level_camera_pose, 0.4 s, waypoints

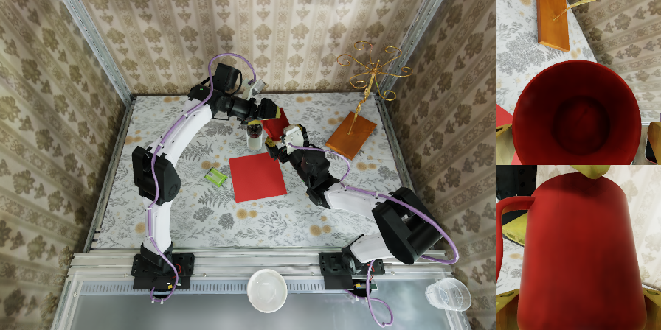R 88 709 527, -44 3 90, 88 -18 44, 75. L 51 665 554, 87 49 2, 45 -77 -45, 93. Camera 933, -2 87 50, 100 2 0
R522677382456503590588482544075 L513666388587549502545423455093

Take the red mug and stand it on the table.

R522677382455503589588482544069 L515670389586550501546423456087
